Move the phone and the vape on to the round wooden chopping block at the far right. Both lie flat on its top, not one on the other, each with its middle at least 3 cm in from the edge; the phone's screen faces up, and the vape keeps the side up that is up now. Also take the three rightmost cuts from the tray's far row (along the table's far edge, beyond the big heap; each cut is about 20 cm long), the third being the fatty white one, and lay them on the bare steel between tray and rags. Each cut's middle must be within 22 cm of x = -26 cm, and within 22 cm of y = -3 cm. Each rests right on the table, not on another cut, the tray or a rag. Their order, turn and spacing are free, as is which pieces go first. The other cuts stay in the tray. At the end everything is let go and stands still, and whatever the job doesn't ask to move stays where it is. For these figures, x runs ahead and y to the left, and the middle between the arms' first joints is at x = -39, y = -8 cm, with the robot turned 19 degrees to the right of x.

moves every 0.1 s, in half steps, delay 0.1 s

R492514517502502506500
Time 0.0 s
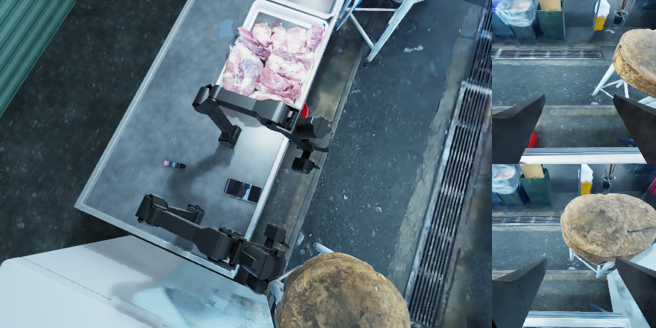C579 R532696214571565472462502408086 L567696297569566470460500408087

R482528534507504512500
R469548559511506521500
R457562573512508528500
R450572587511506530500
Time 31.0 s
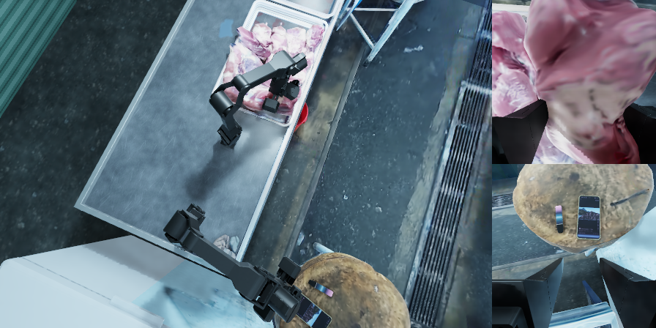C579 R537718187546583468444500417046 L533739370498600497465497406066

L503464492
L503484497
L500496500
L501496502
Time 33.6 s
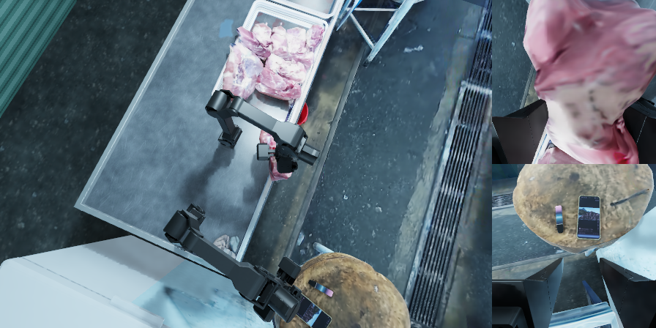C579 R537718187546583468444500417046 L532735300498600501400498509066

L412510416500564500490
L406510423500564500490
L399510437500562500490
L392510446500564500490
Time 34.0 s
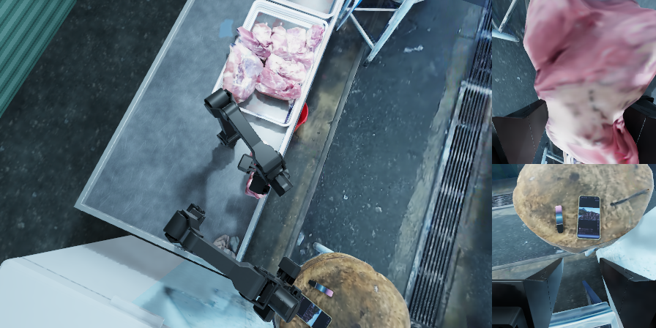C579 R537718187546583468444500417046 L514737284498600501414498551066

L386510462500564500490
L385510471500564500490
L385510486500562500490
L384510498500564500490
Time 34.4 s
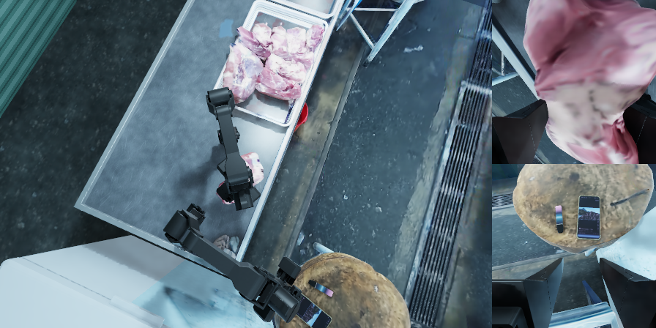C579 R537718187546583468444500417046 L490739278499600502445498583066

L386510512500564500490
L388510522500564500490
L393508535502564499490
L397510544502564499490
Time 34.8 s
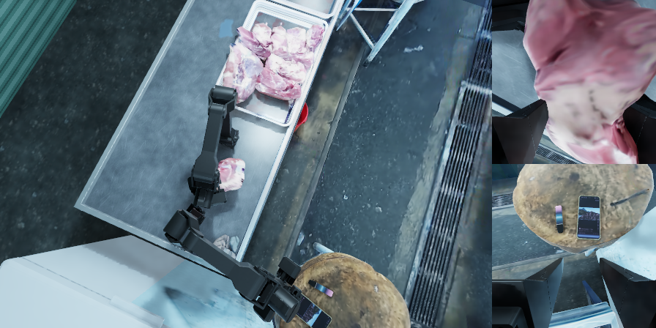C579 R537718187546583468444500417046 L467740282500600502486498599066

L406516556500562500490
L414522563500560500490
L445542545500540500490
L472560525500522500490
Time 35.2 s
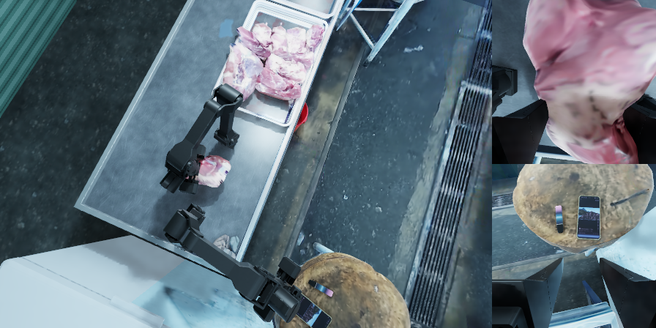C579 R537718187546583468444500417046 L450745294500600502525498597066

L492560508502506499490
L498550501
L500536500
L500528500
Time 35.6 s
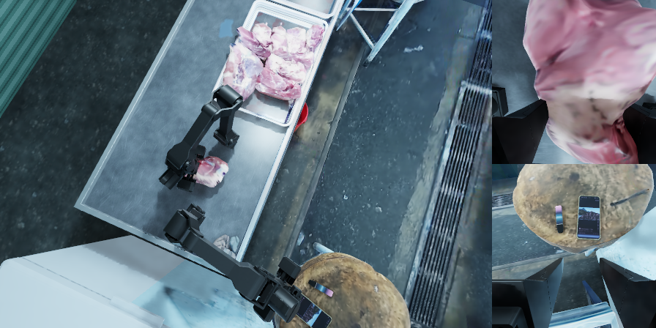C579 R537718187546583468444500417046 L450755294501600502527498596066

L500516500
L500508500
L502502499
hold
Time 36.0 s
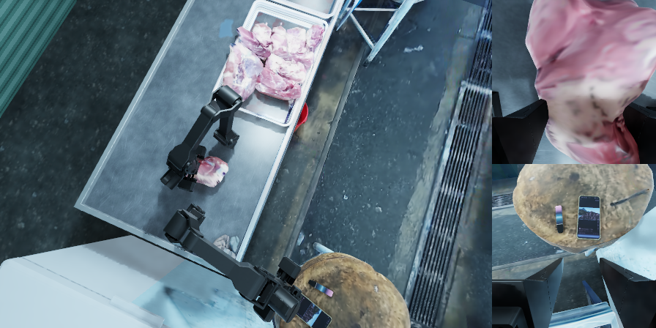C579 R537718187546583468444500417046 L450756295500600503527497596066

hold
hold
L500502500500502500521
L501502502500500500521
L503502501500500500520
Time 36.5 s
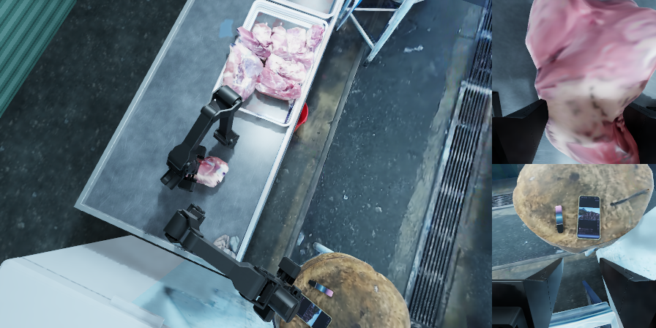C579 R537718187546583468444500417046 L450756294500600502528498596085

hold
L502504504
hold
hold
